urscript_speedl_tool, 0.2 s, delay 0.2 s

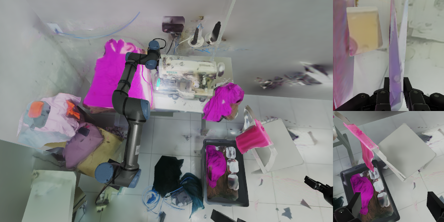R 709 915 -1, 18 88 44, 92 1 -40, 88. L -70 1299 900, 6 100 5, 97 -6 22, 20. Camera 1325, 0 93 37, 100 0 0

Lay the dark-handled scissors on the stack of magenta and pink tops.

speedl(in_tool([0.000, 0.000, 0.000, 0.00, 0.00, 0.00]), a=5) # right
rq_move(0) # right
speedl(in_tool([0.006, 0.001, -0.050, -0.02, 0.04, 0.00]), a=5) # left
rq_move(255) # left
